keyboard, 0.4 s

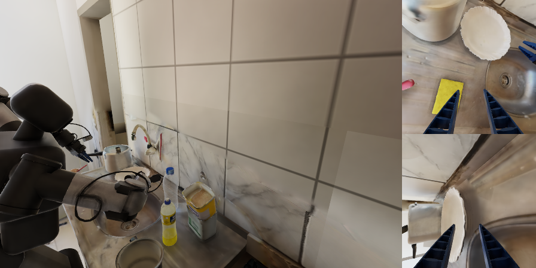R -363 639 1051, -18 44 88, 32 87 -37, 39. L -692 510 1077, 50 83 23, 79 -34 -50, 39. Camera 698, 0 30 95, 100 0 0

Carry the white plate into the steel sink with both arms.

R> x1 L> d61 f49 w11 k5 q10 l10 x1
